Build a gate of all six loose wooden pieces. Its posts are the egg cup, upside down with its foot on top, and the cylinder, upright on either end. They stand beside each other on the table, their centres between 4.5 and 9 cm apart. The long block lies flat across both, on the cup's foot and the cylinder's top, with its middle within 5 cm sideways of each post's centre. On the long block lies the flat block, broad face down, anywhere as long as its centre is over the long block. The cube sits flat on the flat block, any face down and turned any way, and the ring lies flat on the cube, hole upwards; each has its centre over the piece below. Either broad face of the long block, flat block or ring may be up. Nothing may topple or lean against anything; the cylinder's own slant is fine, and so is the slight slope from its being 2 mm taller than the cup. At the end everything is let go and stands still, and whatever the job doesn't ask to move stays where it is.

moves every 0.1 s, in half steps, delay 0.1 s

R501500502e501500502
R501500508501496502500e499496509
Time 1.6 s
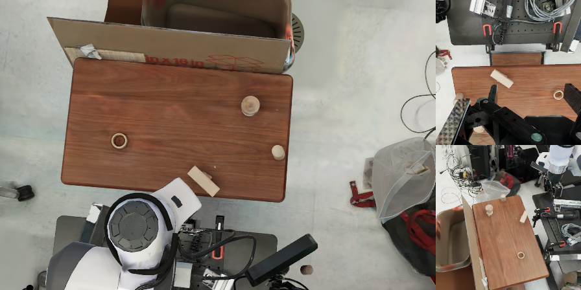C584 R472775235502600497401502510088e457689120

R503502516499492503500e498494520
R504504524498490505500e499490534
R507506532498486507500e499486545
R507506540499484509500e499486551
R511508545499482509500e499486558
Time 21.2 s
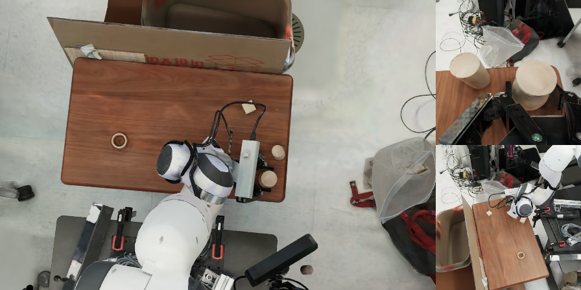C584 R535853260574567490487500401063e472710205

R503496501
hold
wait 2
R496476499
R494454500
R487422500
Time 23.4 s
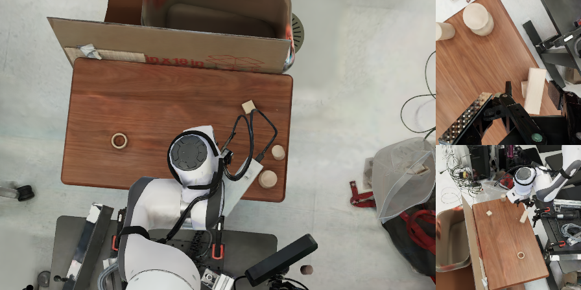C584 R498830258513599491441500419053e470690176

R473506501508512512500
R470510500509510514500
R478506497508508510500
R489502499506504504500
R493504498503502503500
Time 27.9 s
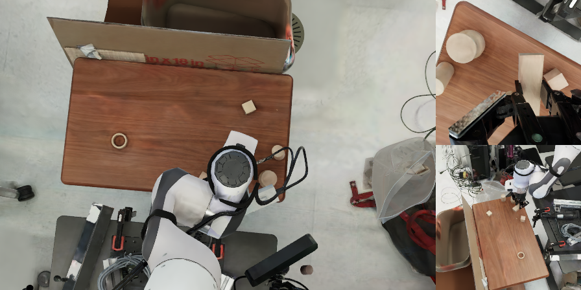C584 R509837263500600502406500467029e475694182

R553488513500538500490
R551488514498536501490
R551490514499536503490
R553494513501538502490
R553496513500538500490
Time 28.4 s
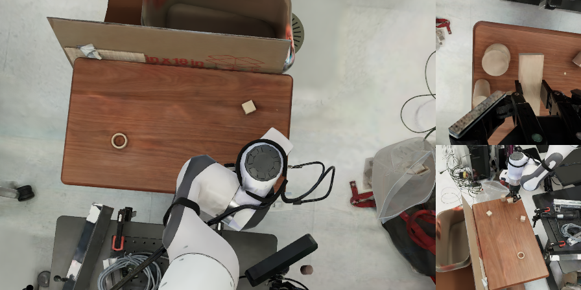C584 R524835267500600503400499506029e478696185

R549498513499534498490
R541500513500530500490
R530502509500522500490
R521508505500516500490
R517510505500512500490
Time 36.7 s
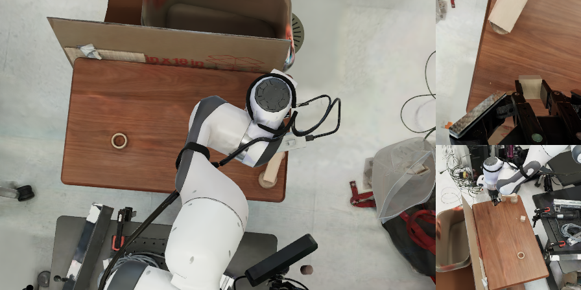C584 R526835292500600501401500487024e482709200

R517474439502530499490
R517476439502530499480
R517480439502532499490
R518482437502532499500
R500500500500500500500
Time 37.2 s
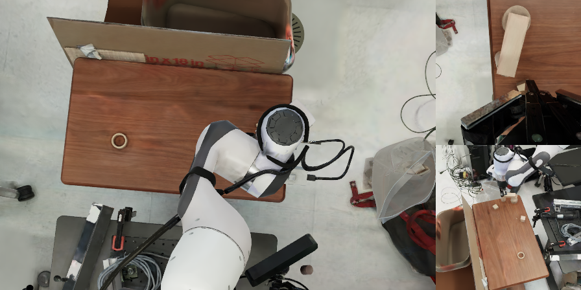C584 R532829278501600502401500512000e480702193

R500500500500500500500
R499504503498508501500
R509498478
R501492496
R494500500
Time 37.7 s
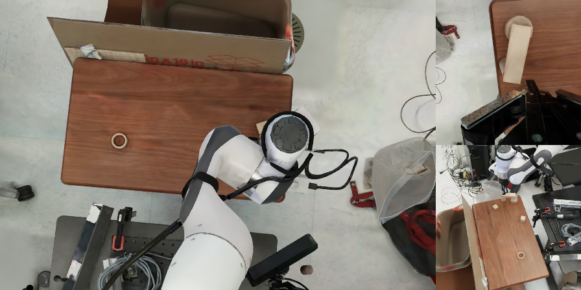C584 R532829279500600502401500514000e480701191

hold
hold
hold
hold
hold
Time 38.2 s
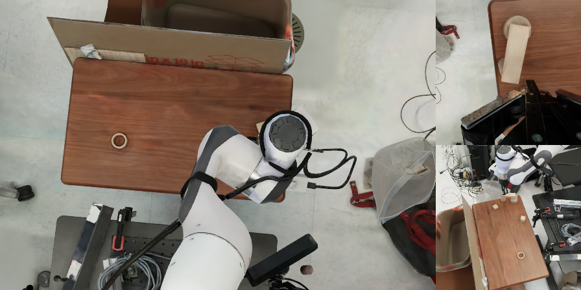C584 R532830278500600502401500514000e480701192

R500502506500494500540
R499502515500488500540
R498512530500480500540
R497524539498472501533
R496532544498468501532
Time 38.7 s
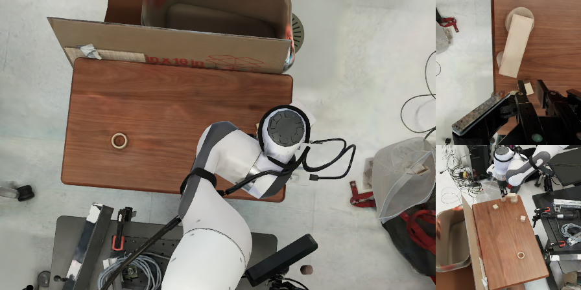C584 R531832283500600501400500499030e481703194

R497528541498472501522
R500516525500482500513
R500514519500486500500
R500516517500484500500
R499518522500486500500
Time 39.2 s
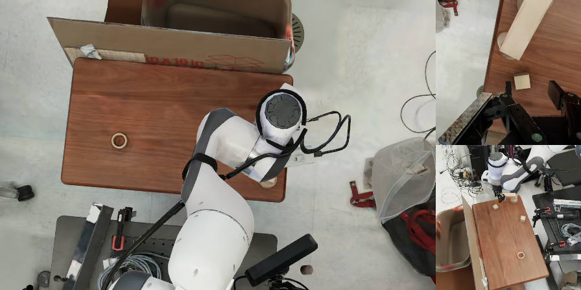C584 R530837290500600501402500480053e483709200

R500516519500490500500
R500508513500492500500
R499508509498494501500
R499512509498494501500
R501514510500494500500
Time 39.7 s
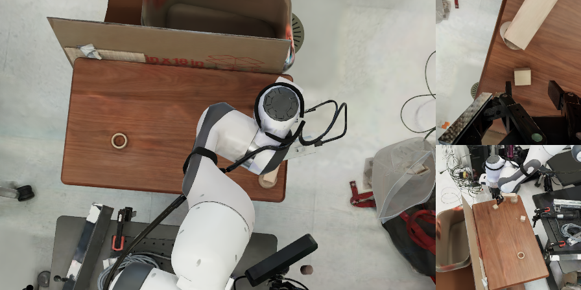C584 R529840293500600500404500472053e484712203

R501514510500494500500
R500506506
R501502504
R501500502
hold
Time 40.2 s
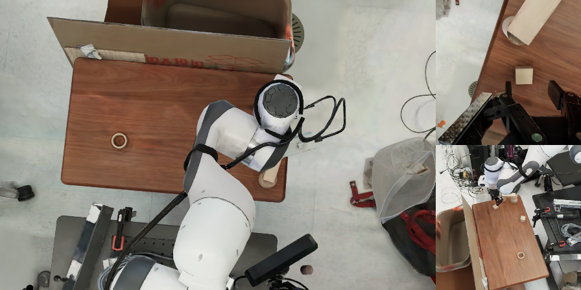C584 R529841294500600500404500471053e485714205

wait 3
R501518502
R501536502500498500500
R501552504
R501550504
R501528504
R499518504
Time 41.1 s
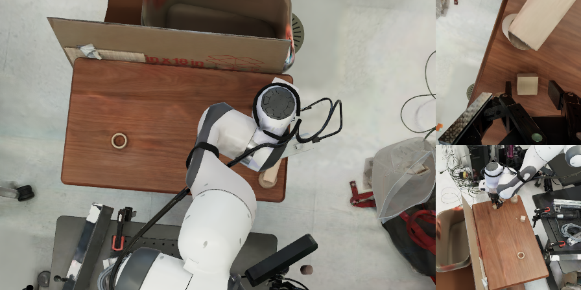C584 R530852294500600499405500470053e486718208

R499518503
R499518503502498499460
R501508502502498499460
R501496502500500500460
R500496500501500502460
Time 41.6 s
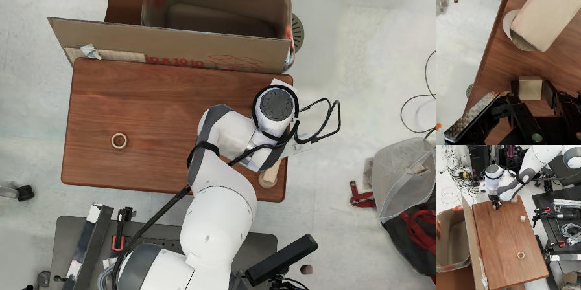C584 R530854295500600500405500469029e486720209

R500490500500500500470
R499484498500500500472
R497472499500500500472
R499466496500500500472
R499478498
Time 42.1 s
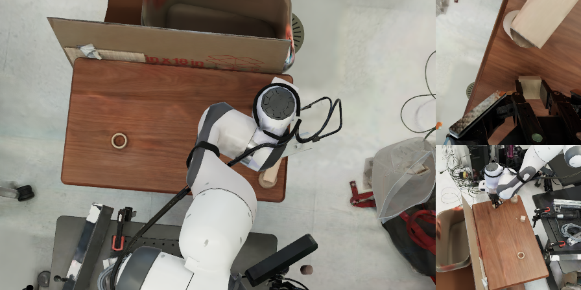C584 R530850295500600500405500469028e486718208

R499494496
R499504498
hold
hold
hold
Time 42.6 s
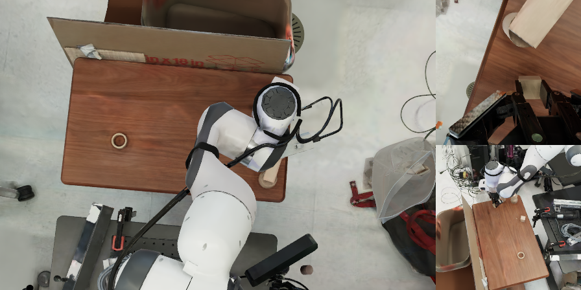C584 R530849295500600500405500469028e485715205

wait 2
R502480499
R501462497500502500490
R500430483500512500490
R502416468501520502490
R503430454501526502490
R505452447501530502490
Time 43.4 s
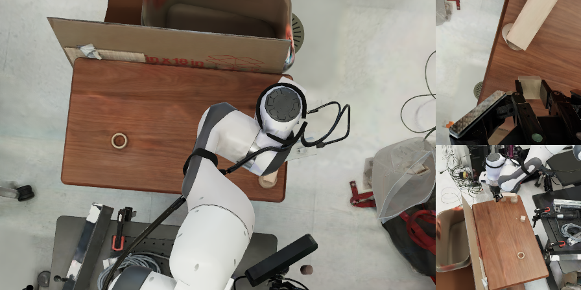C584 R531831288500600501401500485028e482707198

R505478447500532500490
R506484449502534499490
R505492447503534501490
R507500447503534501490
R506508451502530499490
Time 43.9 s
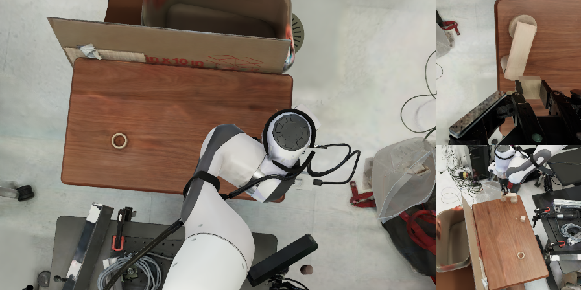C584 R533829276500600502401500514028e480700191

R504510463502524499490
R501510472502518499490
R500512483502512499490
R500514487502510499490
R499516490501508502490
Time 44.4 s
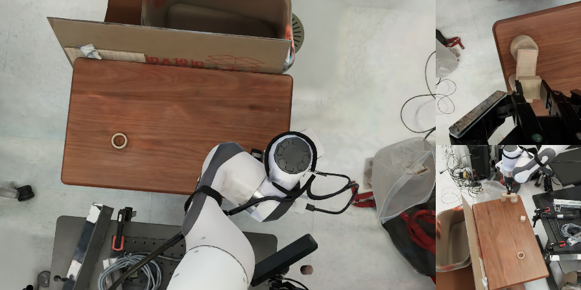C584 R534832269501600503404500529028e480698188

R501514491501506502490
R501514497
R500514500
R498516501
R499510503
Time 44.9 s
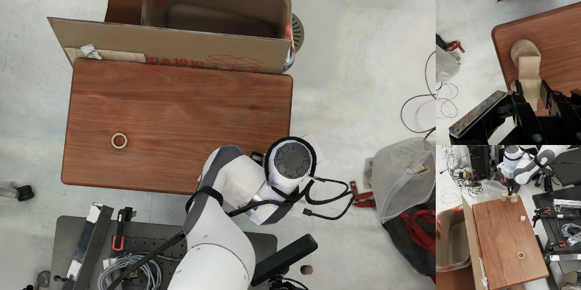C584 R535835268501600503405500532028e480699189

R499504503
R498500501500500500517
R498500501500500500517
R498502501500500500517
R500502500500500500510
